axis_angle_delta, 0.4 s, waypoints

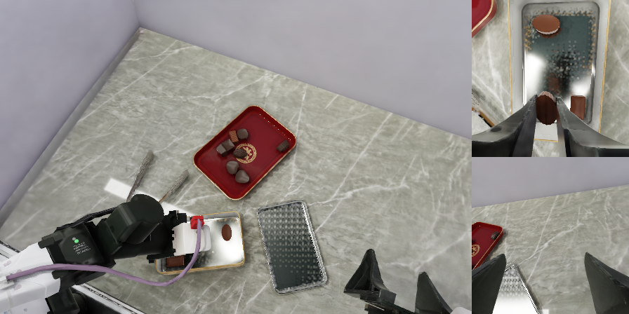R 308 -219 232, 100 5 0, 5 -98 -18, 89. L 223 150 82, 42 -51 -75, -85 -52 -12, 23. Camera 167 -7 773, 36 17 -92, 41 -91 -1

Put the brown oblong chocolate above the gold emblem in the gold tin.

right position: 0.0 0.0 0.0; rotation: 0.49 -0.87 0.01 0.1
left position: -1.4 0.7 -5.6; rotation: 0.50 0.87 -0.02 13.0; gripper: 0.3
